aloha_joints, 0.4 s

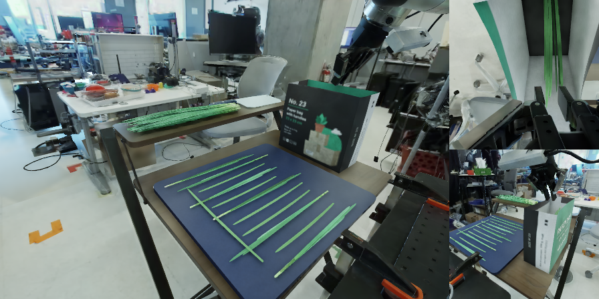R joints -10 18 -10 -128 14 173 -28, 606 -245 256, 41 -16 -90, 11 99 -13, 23. Camera 290 437 361, 68 -57 -46, -62 -78 4
[-0.177, 0.307, -0.182, -2.238, 0.252, 3.012, -0.493, 0.26]

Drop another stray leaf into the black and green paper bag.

[0.018, 0.217, -0.321, -2.264, 0.059, 2.861, -0.259, 0.25]
